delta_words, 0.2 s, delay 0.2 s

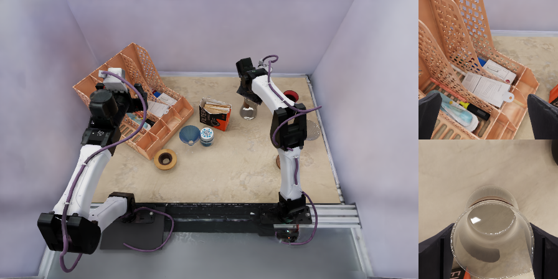R 212 838 697, 37 78 50, 81 -1 -59, 71. L -267 638 544, 8 20 98, 100 -7 -7, 91. Camera 955, 1 87 49, 100 -1 0

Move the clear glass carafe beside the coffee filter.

R right 1 down 2 tipaway 0 close 21 L right 0
